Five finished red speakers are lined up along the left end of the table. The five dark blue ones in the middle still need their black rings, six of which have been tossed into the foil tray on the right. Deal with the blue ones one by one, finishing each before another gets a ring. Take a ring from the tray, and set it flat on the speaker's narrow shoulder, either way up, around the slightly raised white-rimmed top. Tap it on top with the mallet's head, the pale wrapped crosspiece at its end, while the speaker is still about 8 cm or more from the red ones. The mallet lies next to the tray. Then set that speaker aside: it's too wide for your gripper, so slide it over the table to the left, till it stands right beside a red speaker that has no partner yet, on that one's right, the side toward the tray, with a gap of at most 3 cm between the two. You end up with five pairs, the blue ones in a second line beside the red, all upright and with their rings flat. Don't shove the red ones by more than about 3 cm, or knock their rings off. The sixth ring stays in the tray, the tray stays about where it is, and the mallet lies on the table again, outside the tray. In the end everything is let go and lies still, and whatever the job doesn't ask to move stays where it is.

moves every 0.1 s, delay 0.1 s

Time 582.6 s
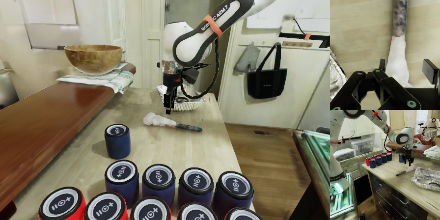C526 R508589424500600500473500404057e599463378

R499536502
R498535504
R497529505
R497524506
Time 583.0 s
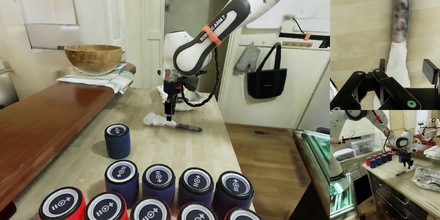C526 R509598423501600499474499403057e597466379

R496519506
R496516507
R496515507
R496515507
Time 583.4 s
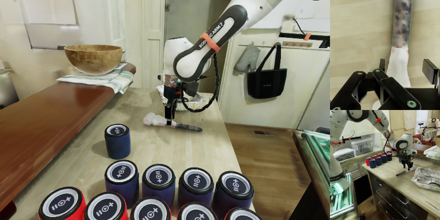C526 R509602423500600499474499403057e596468380

R495516508
R495515508
R495512508
R495509509
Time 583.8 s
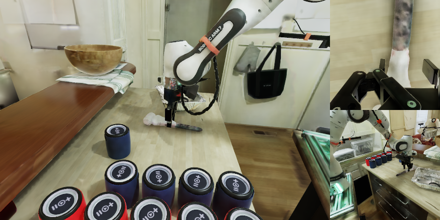C526 R509604422500600498474499403057e595469380

R495507509
R495506509
R495506509
R495506508
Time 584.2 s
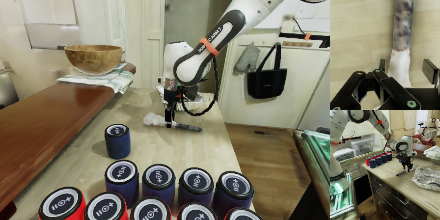C526 R509605423500600499475499403057e594470381

R496505506
R497503504
R499501502
hold
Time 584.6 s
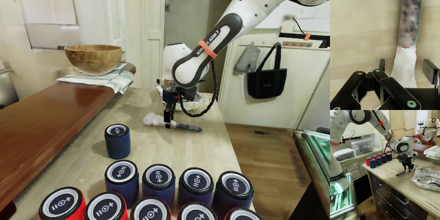C526 R507607425500600500475500403057e594472382

hold
R501498499
R501499499
R501499499
R501499499
R501499499
R501499499
R501499499
R501499499
R501499499
R501499499
R501499499
R501499499
R501499499
R501499499
R501499499500500500460
R501499499500500500460
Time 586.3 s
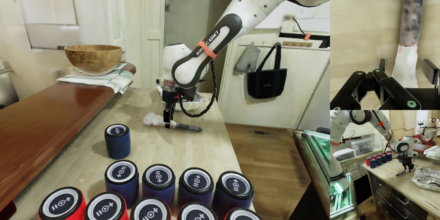C526 R507607425500600500475500403053e593472382

R501499499500500500460
R501499499500500500460
R502499499500500500464
R502499499500500500464
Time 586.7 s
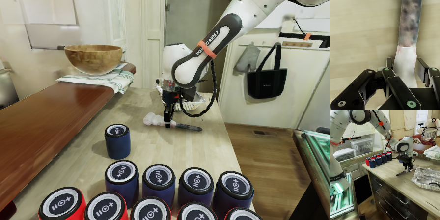C526 R507607425500600500476500403037e593472382

R502499499500500500464
R502499499
R502499499
R501499499
hold
R502486499
